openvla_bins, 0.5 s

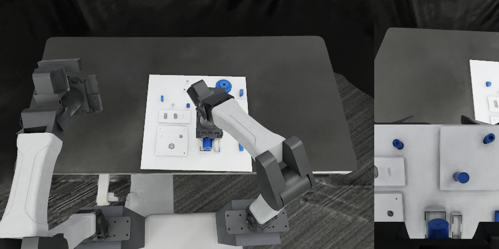R 68 51 896, 1 22 98, 100 3 -1, 29. L -293 -65 771, -4 -41 91, 100 -6 2, 73. Camera 909, 1 -39 -92

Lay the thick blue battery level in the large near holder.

124 128 132 125 128 126 0 128 128 128 128 128 128 253
